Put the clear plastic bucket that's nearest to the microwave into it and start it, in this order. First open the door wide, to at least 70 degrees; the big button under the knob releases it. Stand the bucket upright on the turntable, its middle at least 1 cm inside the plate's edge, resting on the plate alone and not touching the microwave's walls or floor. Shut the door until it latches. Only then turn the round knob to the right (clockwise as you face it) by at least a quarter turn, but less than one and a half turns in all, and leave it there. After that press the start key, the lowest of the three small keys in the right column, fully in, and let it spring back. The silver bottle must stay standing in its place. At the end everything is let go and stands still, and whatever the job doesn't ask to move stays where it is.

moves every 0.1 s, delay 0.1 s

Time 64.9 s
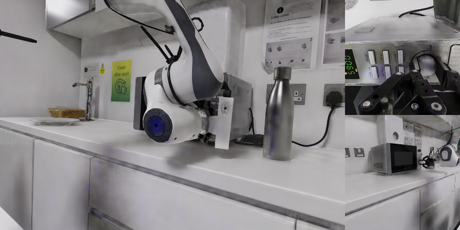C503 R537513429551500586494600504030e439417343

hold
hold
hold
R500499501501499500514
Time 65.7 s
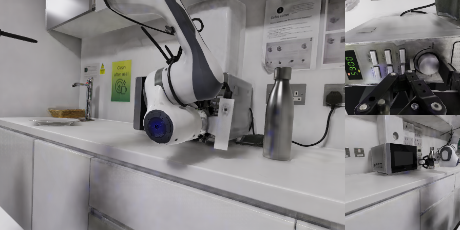C503 R536512430550498587493600507042e439417343

R503503497
R502503498
R502503498
R501502499
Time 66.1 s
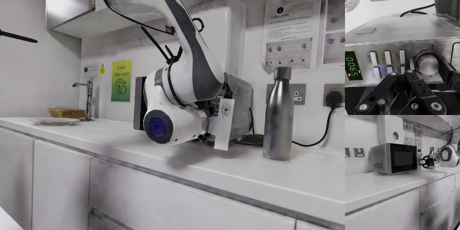C503 R537512429550498586493600507042e439417343

R501502500
hold
R499501497
R497501494
R493499487499500499506
R489497481499500499506
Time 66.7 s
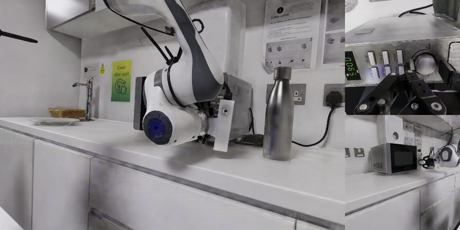C503 R536514429550499586492599506042e439417343

R490490478498501498494
R490482478497501496489
R495473483496501494466
R499469487494501493475
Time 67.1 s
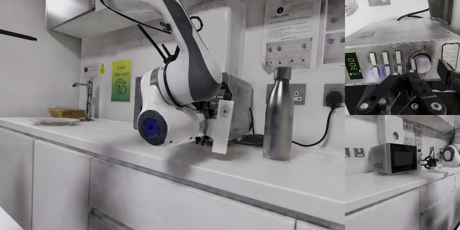C503 R536513423552500585492600505035e436416341

R503471493494501494465
R505475497494501494473
R506482503495501495483
R507488508496500496493
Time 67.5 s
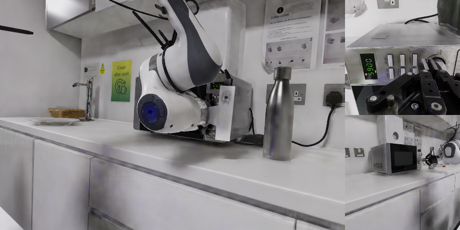C503 R537507422554501584496600502003e432414339

R507493512497500497500
R507496514497500498500
R507498513497500498500
R507500512
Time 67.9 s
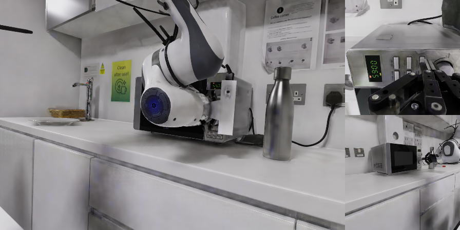C503 R539504423554501584497600500000e431414338

R507501511
R507501510
R508501510
R508501510
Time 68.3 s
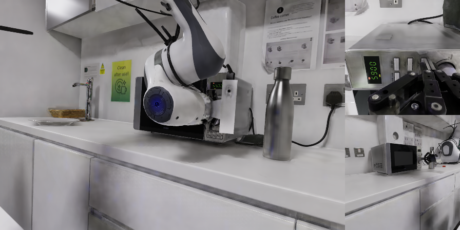C503 R540504425554502584497600500000e432414339

R508500510
R507500510
R507500509
R506500509
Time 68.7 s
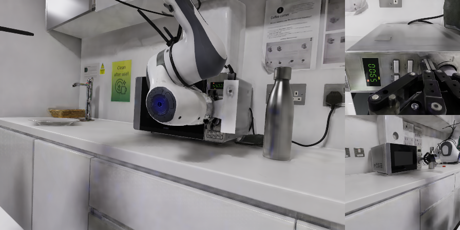C503 R541504426553502584498600500000e433415340

R506500508
R505500508
R505500508
R505500508
R505500508
R505500508
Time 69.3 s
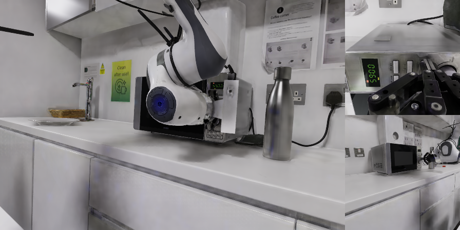C503 R541504426554502584498600499000e433415340

R505500508
R505500508
R503500505
R501500502
R495499494
R489498486
R483495478499500499519
R478490471500500499519
R474484467500500498537
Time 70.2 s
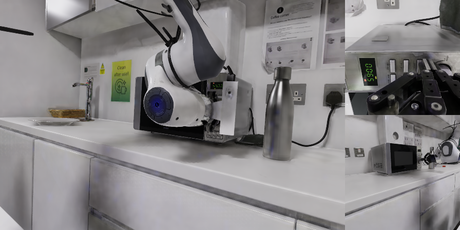C503 R540506424555503584497600498008e432414339

R471479465500499498528
R470477465501498498540
R469477466501498498530
R470478467502498499540
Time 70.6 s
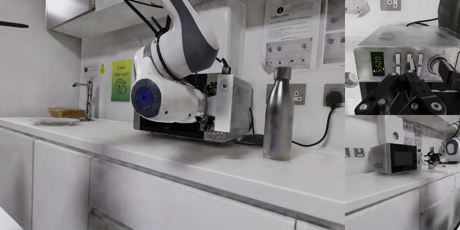C503 R535503416555504583498600497046e425412334

R470479469502498499533
R474482475502498500528
R478484481502498500518
R483488487502498500509
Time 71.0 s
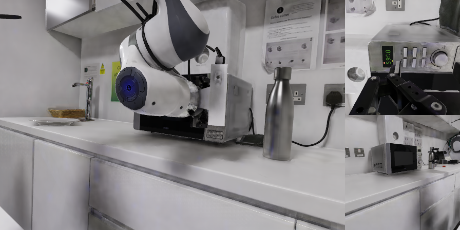C503 R530499409556503583498600497084e417410330

R487491491
R490493493
R491494494
R492494495
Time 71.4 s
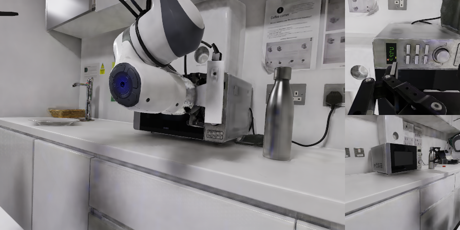C503 R528498407555503583498600498088e414410328

R493494495
R495495497
R497496498
R499498500
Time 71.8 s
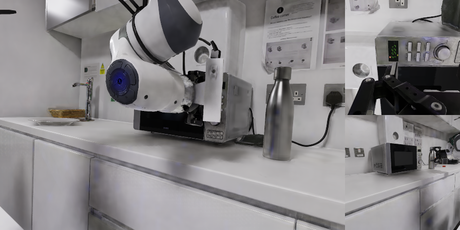C503 R526497406554503584498600498088e412410327

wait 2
R501502501
R501502501
R501502501
R502502501
R502502501
R502502501
R502502501
R502502501
R502502501
R502501500
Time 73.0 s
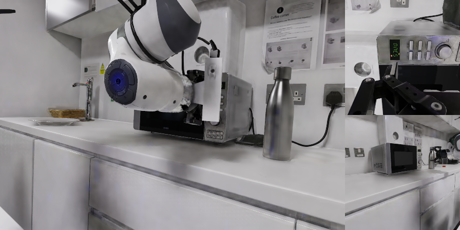C503 R525497406554502584498600499088e411410326

hold
R502499500
R502499500
hold
hold
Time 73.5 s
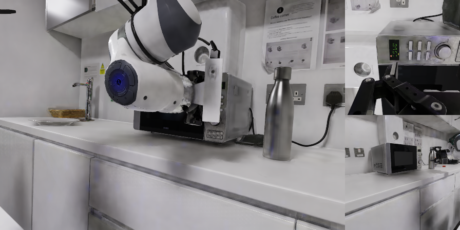C503 R526497406554502584498600499088e412410327

hold
hold
hold
hold
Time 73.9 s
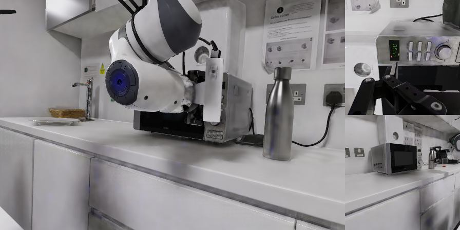C503 R526497406554502584498600499088e412410327

hold
hold
hold
hold
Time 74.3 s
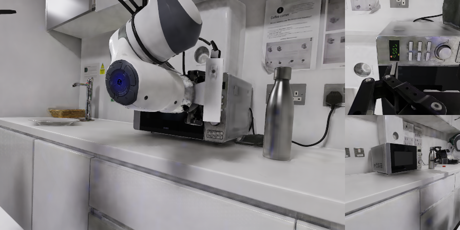C503 R526497406554502584498600499088e412410327

hold
hold
hold
hold
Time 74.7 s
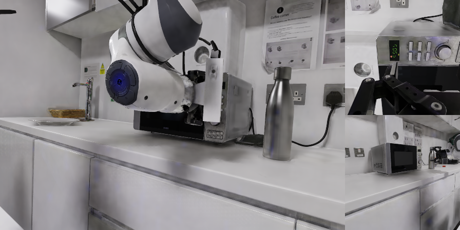C503 R526497406554502584498600499088e412410327

done
